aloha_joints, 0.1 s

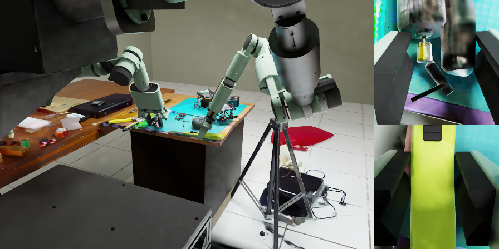R joints 143 -83 -100 -62 49 103 -70, 492 -111 21, -8 41 -91, 98 19 0, 24. L joints 40 102 -23 -80 -9 105 -98, 499 84 24, 56 15 -82, 25 -97 0, 34. Camera -424 -506 422, 84 42 -35, 45 -90 0
[0.690, 1.775, -0.401, -1.403, -0.157, 1.826, -1.705, 0.45, 2.491, -1.451, -1.742, -1.083, 0.849, 1.791, -1.222, 0.32]

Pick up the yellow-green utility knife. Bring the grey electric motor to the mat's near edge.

[0.685, 1.771, -0.391, -1.406, -0.168, 1.825, -1.716, 0.00, 2.490, -1.451, -1.742, -1.086, 0.848, 1.790, -1.219, 0.00]
